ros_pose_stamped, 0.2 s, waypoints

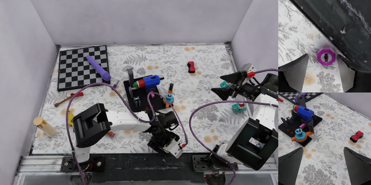R 300 -319 234, 63 77 -9, 77 -63 -1, 80. L 79 -70 32, -33 -37 -87, -72 69 -2, 59. Camera -181 24 963, 51 2 -86, 0 -100 -2
right_pose: {position: {x: 0.3003, y: -0.3190, z: 0.2345}, orientation: {x: -0.667, y: -0.315, z: -0.609, w: 0.291}}
right_gripper: {position: 0.0797}
left_pose: {position: {x: 0.0790, y: -0.0696, z: 0.0315}, orientation: {x: 0.376, y: -0.890, z: 0.110, w: 0.234}}
left_gripper: {position: 0.0591}

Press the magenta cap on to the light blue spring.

right_pose: {position: {x: 0.3004, y: -0.3188, z: 0.2337}, orientation: {x: -0.668, y: -0.316, z: -0.608, w: 0.291}}
right_gripper: {position: 0.0804}
left_pose: {position: {x: 0.0763, y: -0.0647, z: 0.0233}, orientation: {x: 0.387, y: -0.885, z: 0.105, w: 0.235}}
left_gripper: {position: 0.0581}
